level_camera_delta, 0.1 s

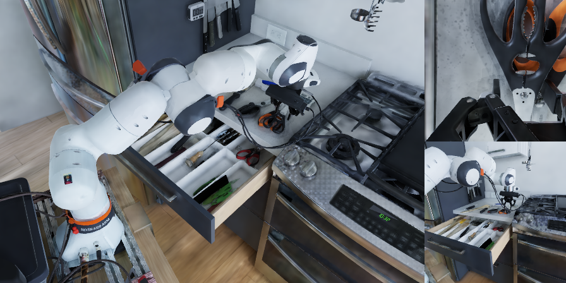R 283 852 1003, -5 99 12, -81 -11 57, 52. Camera 873, 0 71 71, 100 0 0

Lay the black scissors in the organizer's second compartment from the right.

R499500502500500500499
